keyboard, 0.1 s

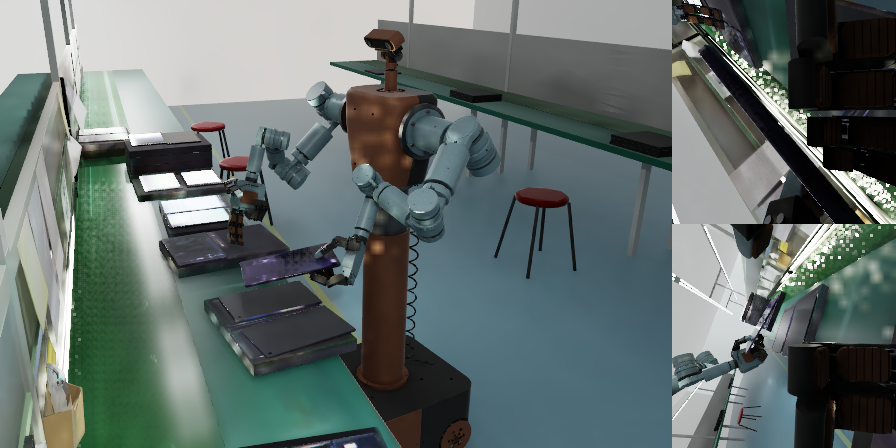R -299 677 1971, 33 -12 -93, -14 -99 8, 143, tips -79 -43 124, -125 -203 93, -99 -215 88, -14 -82 62, 5 -92 52. L -61 683 1573, -97 -17 17, -21 94 -26, 8, tips -72 85 98, -72 115 108, -40 99 90, -12 83 62, 8 92 52. Base. Camera 858, 0 34 94, 100 0 0

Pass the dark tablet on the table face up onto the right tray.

R> d18 f1 s19 k1 j6 L> a12 f1 w21 e1 j1 x8
